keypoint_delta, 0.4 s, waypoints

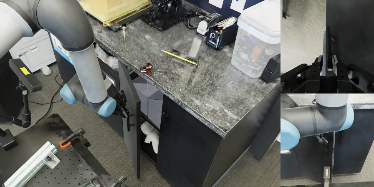R -69 938 748, 53 82 -20, 36 0 93, 22. Camera 1179, 0 74 68, 100 0 0

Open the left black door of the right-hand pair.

R478496504493500494496500483
